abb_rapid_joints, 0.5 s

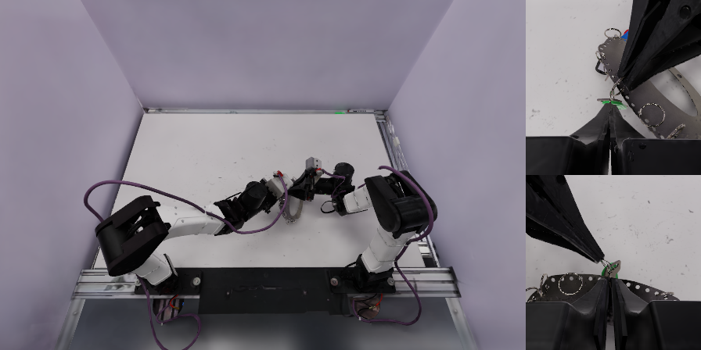R joints 12 104 29 65 -70 -4, 285 -78 98, 11 99 -7, 99 -12 -11, 2. L joints -56 92 42 26 -11 6, 273 -37 105, 66 -63 -41, -74 -65 -19, 2. Camera -110 11 854, 52 -1 -86, -1 -100 0
T_ROB_R: MoveAbsJ [12.4,104.3,28.8,64.6,-70.4,-3.8], vmax, fine, tool0;
T_ROB_R: g_MoveTo 2.0;
T_ROB_L: MoveAbsJ [-56.3,92.4,41.8,26.4,-11.5,6.2], vmax, fine, tool0;
T_ROB_L: g_MoveTo 1.8;

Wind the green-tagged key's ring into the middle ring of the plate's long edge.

T_ROB_R: MoveAbsJ [12.1,104.5,29.0,66.3,-68.5,-4.5], vmax, fine, tool0;
T_ROB_R: g_MoveTo 0.0;
T_ROB_L: MoveAbsJ [-56.8,95.8,43.7,29.0,-15.2,5.5], vmax, fine, tool0;
T_ROB_L: g_MoveTo 0.0;
